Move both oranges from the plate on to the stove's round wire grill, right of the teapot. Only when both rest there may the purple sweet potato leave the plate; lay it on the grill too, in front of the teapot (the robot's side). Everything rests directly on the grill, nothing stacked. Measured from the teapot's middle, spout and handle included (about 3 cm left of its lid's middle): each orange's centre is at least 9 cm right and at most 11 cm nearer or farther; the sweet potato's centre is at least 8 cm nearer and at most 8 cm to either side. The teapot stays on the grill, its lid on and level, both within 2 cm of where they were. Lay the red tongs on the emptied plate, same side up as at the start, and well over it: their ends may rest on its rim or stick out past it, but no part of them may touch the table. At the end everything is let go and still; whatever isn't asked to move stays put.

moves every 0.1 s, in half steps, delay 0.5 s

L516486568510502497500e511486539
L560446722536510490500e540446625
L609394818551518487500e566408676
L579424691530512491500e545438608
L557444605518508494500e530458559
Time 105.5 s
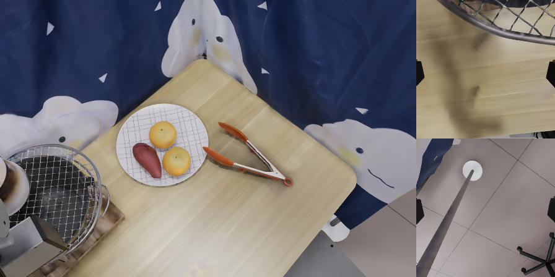C563 R608657381505600496519503598082e652653366 L426666267499600499579502561082e459655224

L536468568511504496500e519476535
L519486525
L505500506
L505500506
L506500505
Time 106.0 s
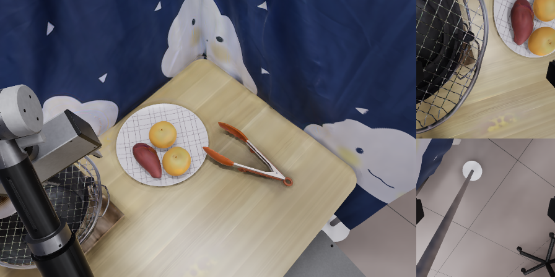C563 R608657381505600496519503598082e652653366 L441651315505597525584482552082e466645245

L506500505
L505500504
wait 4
L504506508502502501500e502500501
L517520534499510504500e505498504
L533542561494522511500e509492512
L550562582493532515500e512490517
L564582593492538519500e516490518
L571600591490542523500e520488520
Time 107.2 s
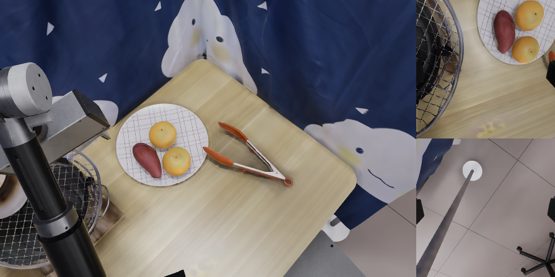C563 R608657381505600496519503598082e652653366 L444648321507596528584479550082e468641249

L573610582489544524500e523486523
L566616572490546525500e523486523
L557614554492544527500e522488520
L545606540492538524500e522488517
L531590529491532521500e519488518
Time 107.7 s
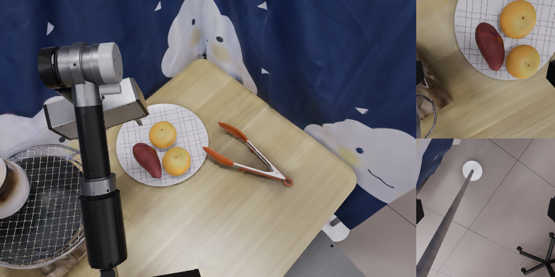C563 R608657381505600496519503598082e652653366 L458667343500598521597496522082e472640253

L518566516494526518500e514492511
L509536507497516510500e506498505
L502514501e502500501
hold
hold
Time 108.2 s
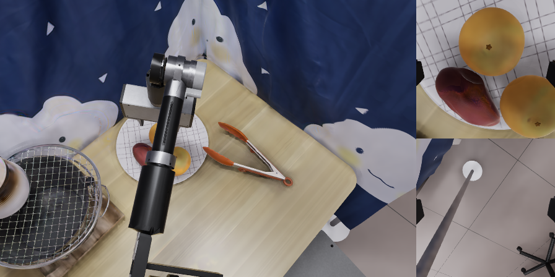C563 R608657381505600496519503598082e652653366 L470694357486598517598517487082e477636257

hold
hold
L497510500
L493522502
L493524502
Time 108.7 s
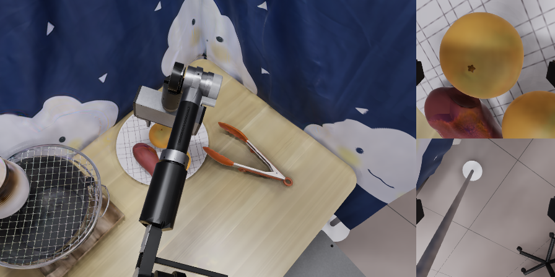C563 R608657381505600496519503598082e652653366 L472701359481597516595523477082e478635259

L493522502e479488501
L494520501e475486503
L489516501
L494516501
L496516499
L496514502
L496512502e490492503
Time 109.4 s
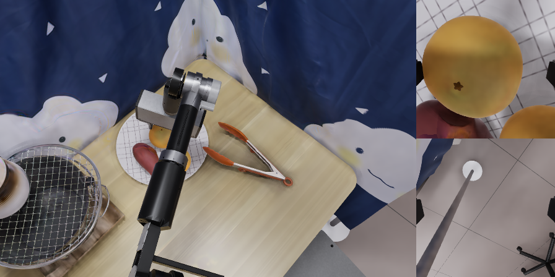C563 R608657381505600496519503598082e652653366 L471707360481597517594523476082e477634260

L497510500e489494501
L494506501
L498502499500498500495
L501500498500498500495
L500500500500500500489
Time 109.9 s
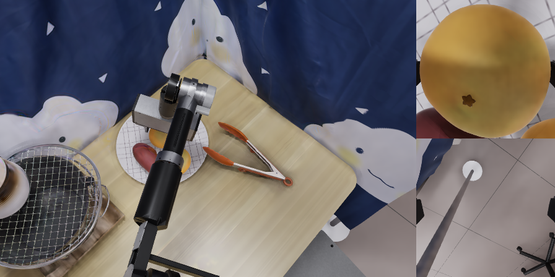C563 R608657381505600496519503598082e652653366 L470711360481597516594522476082e476633260

L500500500500500500495
L500500500500500500489
L500500500500500500495
L500500500500500500489
L500500500500500500495
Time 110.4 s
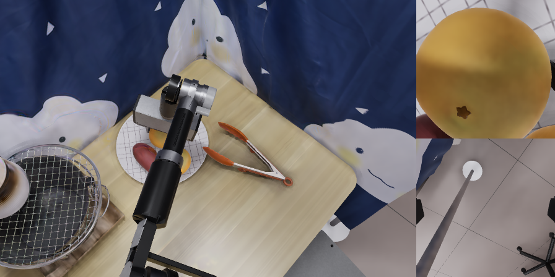C563 R608657381505600496519503598082e652653366 L470711361481597517595523477076e475632260

L500500500500500500489
L500500500500500500489
L500500500500500500489
L500500500500500500495
L500500500500500500495
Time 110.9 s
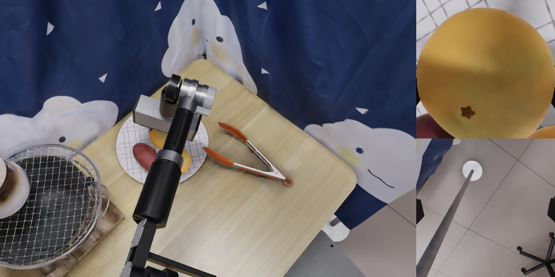C563 R608657381505600496519503598082e652653366 L470711361481597517595523477065e475632260

L500488500500500500495
L500476500500500500505
L499474502
L499480502
L500492500
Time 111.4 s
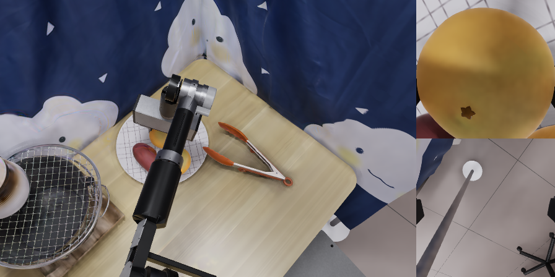C563 R608657381505600496519503598082e652653366 L470711361481597517595523477065e475632260

hold
hold
hold
L490484500500502500500e490498497
L465442496500508497500e465488493
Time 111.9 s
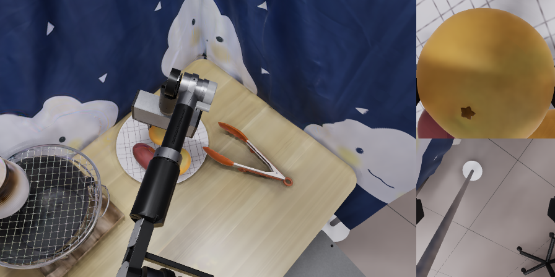C563 R608657381505600496519503598082e652653366 L470707361481597517594523476065e474631260

L440390489498518496500e437474489
L422344480500526497500e418458485
L413314468501530498500e408448479
L416306455503534500500e408442474
L428318449506534502500e418446472
L445352450505530504500e437454474
